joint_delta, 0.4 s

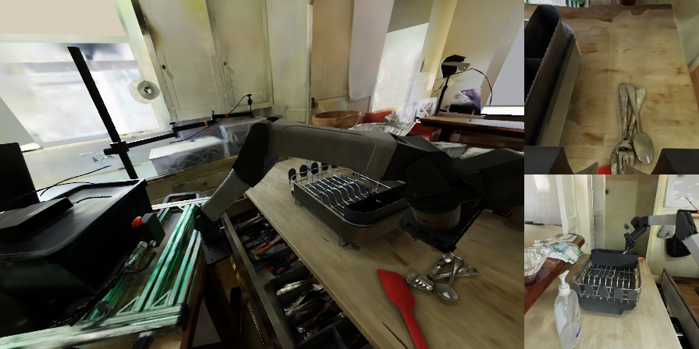R joints -51 136 127 -50 -35 -41, 402 -380 128, 70 4 -71, 1 -100 -5, 27. Camera 3 -467 452, 37 82 -43, 89 -45 -11

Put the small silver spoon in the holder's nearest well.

R508612578595502503498
